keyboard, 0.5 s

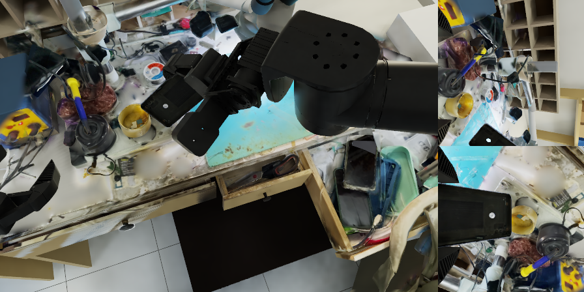R -61 501 348, -47 78 41, -71 -61 35, 77. L -321 504 221, 27 27 92, 96 0 -28, 94. Camera 703, 0 91 42, 100 0 0

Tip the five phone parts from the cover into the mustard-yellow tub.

R> d44 f21 w9 k14 e15 j4 x6
